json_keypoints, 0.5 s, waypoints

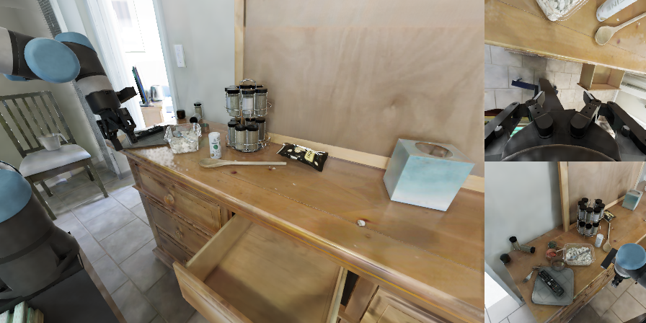R 271 85 104, 6 -36 -93, 30 -88 36, 83. Camera 132 -546 337, 62 62 -48, 70 -72 -2
{"arm": {"points": [263.6, 128.1, 215.5, 255.8, 130.4, 85.3, 286.2, 39.6, 122.3]}}

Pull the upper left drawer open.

{"arm": {"points": [226.1, 204.4, 65.1, 224.2, 148.7, -45.4, 272.6, 125.3, -17.9]}}
